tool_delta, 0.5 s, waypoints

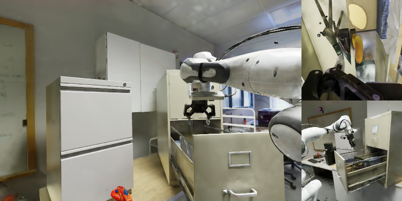R 239 115 748, -1 98 22, -100 -2 7, 84. Camera 555, 0 -2 100, 100 3 0

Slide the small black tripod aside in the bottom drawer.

R511419529500509475493
